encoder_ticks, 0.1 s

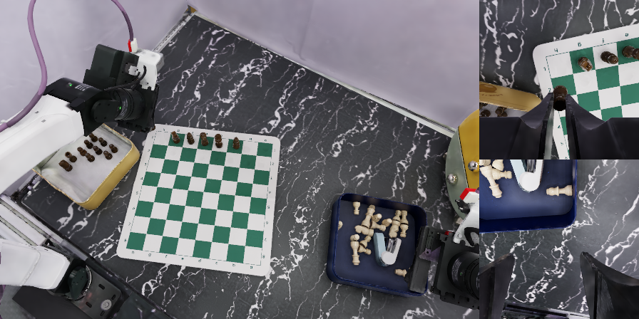R joints 7 100 88 -61 -4 -9, 355 -253 157, 31 10 -95, 31 -95 0, 69. L joints 10 88 63 -31 -2 -4, 353 372 114, 54 13 -83, 25 -97 1, 12. Camera 143 -8 768, 33 22 -92, 54 -84 -1
2130,3181,3047,1359,2001,1947,69,2159,3055,2762,1692,2024,2008,12

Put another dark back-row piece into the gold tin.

2130,3181,3047,1359,2001,1947,70,2317,2918,2685,1634,2178,2246,0
